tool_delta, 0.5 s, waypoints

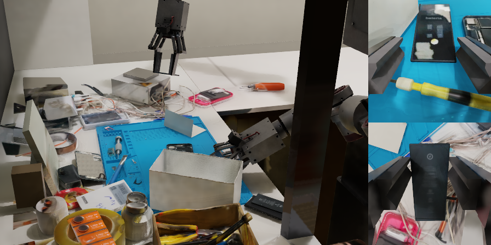R -58 429 1300, -15 94 -30, -91 -1 42, 38. L 32 547 898, -85 53 -8, -9 0 100, 54. Camera 561, 0 42 91, 100 0 0

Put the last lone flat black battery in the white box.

R500500500500500500494 L500501501500500500501
